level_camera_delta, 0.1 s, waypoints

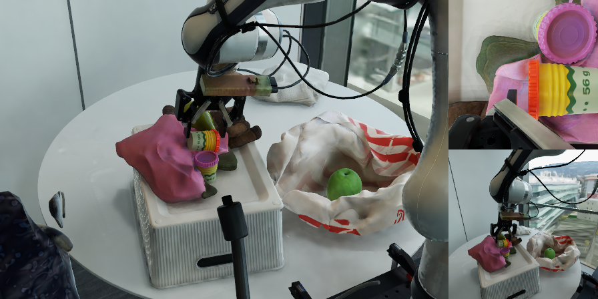R -43 787 1176, -18 98 -6, -93 -19 -31, 75. Camera 1017, 0 57 82, 100 0 0

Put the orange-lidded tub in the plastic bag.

R497505495499500502459
